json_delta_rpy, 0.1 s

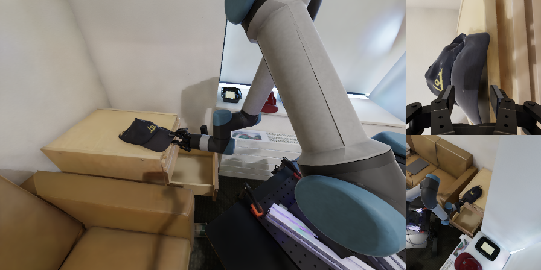R 586 219 28, 79 58 -17, -13 -11 -99, 42. Camera 73 411 500, 62 -45 -64, -55 -83 5

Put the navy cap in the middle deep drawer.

{"arm": {"position": {"x": 0.9, "y": 0.5, "z": 0.0}}}
